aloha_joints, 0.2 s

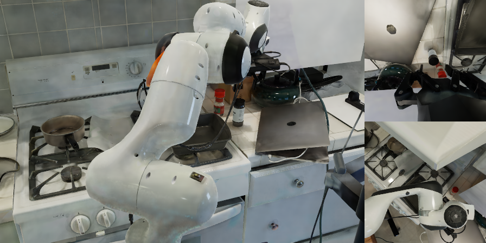R joints -21 46 -3 -64 11 122 -37, 761 -298 165, 25 3 -97, -18 98 -2, 71. Camera -571 -57 748, 88 -1 -48, -1 -100 0
[-0.370, 0.796, -0.056, -1.121, 0.187, 2.138, -0.652, 0.83]

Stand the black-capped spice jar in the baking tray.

[-0.367, 0.837, -0.051, -1.063, 0.210, 2.116, -0.683, 0.81]
